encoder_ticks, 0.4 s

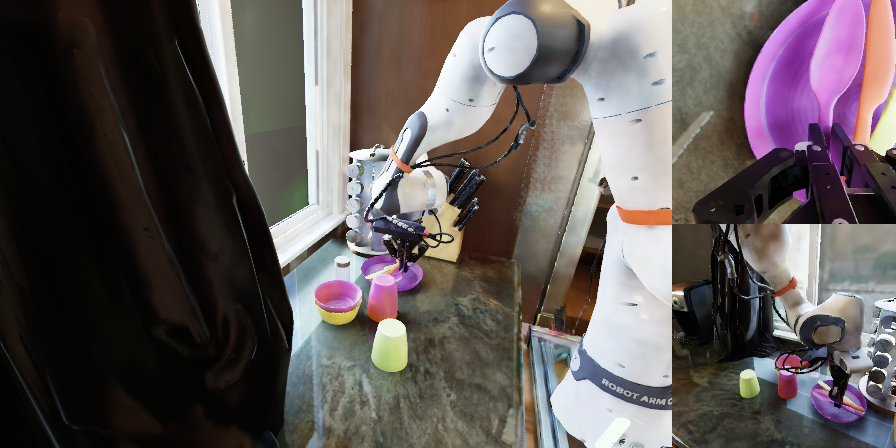R joints 2 23 -35 -133 23 151 45, 421 -303 37, -2 -3 -100, 99 -11 -2, 11. Camera 234 544 534, 40 -83 -39, -90 -44 0
2071,2312,1655,536,2307,3767,2565,11

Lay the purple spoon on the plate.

2059,2310,1664,552,2326,3752,2555,0
